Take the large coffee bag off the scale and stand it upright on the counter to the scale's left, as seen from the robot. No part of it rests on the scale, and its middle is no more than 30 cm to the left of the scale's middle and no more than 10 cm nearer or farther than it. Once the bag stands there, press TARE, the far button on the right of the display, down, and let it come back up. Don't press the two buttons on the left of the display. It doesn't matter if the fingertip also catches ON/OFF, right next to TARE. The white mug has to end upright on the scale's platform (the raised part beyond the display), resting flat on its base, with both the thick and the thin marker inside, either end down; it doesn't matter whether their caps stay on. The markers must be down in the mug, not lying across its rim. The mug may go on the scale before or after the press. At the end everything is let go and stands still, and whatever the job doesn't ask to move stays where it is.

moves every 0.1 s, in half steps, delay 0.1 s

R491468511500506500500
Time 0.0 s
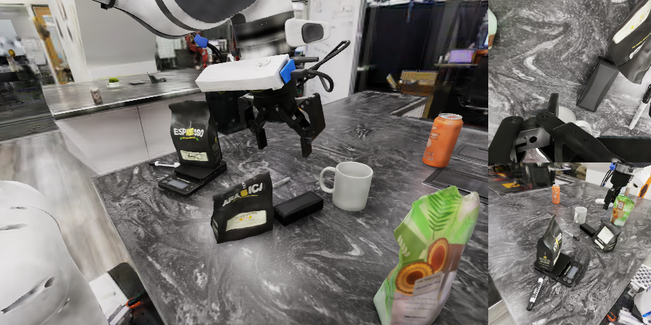C527 R518551353517598505424509565085e405478285

R482434522500510502500
R451414561501528506500
R425404597503542508500
R401424628503554510492
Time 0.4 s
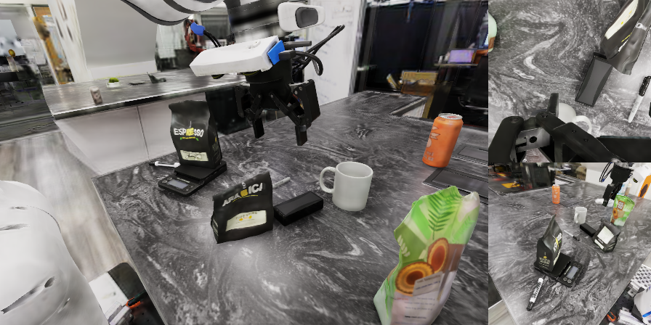C527 R513543358516599504432508573085e404478287

R391446643501562512492
R389468647501566514491
R393478647501568516500
R395480646503568516493
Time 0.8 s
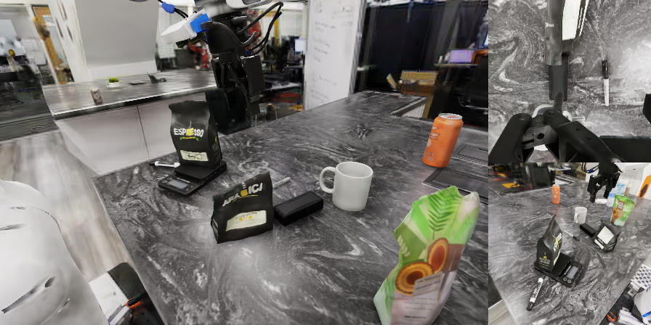C527 R496536379513599501458505590073e404477292

R395478646504568518500
R395476648505568516494
R394476651505568516500
R394478651505570516494
